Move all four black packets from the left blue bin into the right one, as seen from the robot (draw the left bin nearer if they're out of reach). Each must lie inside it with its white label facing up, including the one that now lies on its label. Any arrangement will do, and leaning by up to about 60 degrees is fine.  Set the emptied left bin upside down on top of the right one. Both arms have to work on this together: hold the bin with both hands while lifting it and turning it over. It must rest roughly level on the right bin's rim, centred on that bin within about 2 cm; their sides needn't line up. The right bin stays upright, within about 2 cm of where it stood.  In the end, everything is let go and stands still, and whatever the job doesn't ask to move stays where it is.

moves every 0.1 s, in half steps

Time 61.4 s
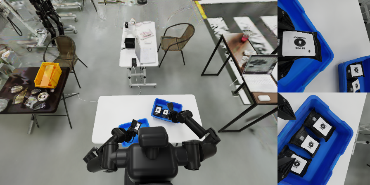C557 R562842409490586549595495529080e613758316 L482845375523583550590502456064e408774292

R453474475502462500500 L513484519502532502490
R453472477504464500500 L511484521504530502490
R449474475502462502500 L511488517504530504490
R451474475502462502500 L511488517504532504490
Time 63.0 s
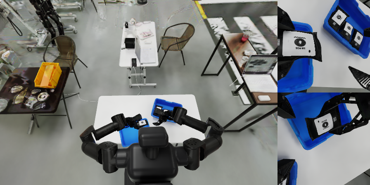C557 R524823388447583519525493597086e618744326 L493837383552583519523507403063e401756322

R469484486502478500505 L510492507502520500490
R465482484502476502500 L511490513502518500490
R480490493502486502500 L504496508502510502490
R486492495502490502500 L506496508502510502490
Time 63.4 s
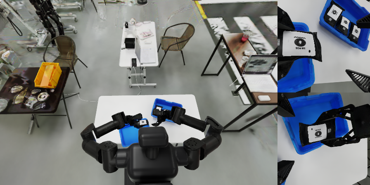C557 R519820385444582513512492599090e617743328 L494836384553583514513508401063e401754325

R483494491500488500500 L508496504500512500490
R484492493500488500500 L506494508502510500490
R486492495502490500500 L504496508502508500490
R488494497502492500500 L504496504500508500490
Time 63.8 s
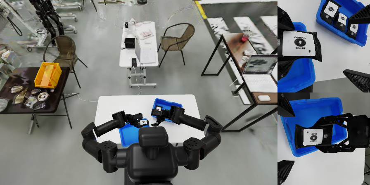C557 R516819384444582510506492599090e616743329 L495836384554583511507508401063e402753326

R486494493500490502500 L504496504500508500490
R484492493500490502500 L506496506502508500490
R492498498500494500500 L504498504
R496498500
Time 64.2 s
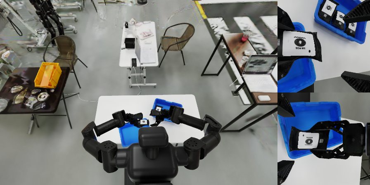C557 R514818383442581507500492600090e615743331 L496835385555583509502509400063e403753327

hold
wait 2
R494520506
R491542513
R484550507
